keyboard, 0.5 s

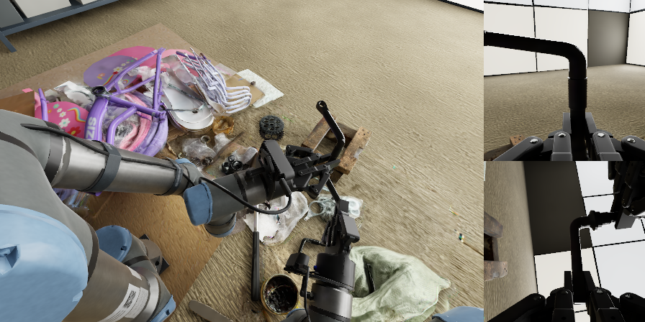R 234 483 204, 29 -13 95, 5 -99 -15, 13. L 201 407 279, 94 0 35, 35 0 -94, 15. Camera 779, 1 83 56, 100 -1 0

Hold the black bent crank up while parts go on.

R> x12 L> z21
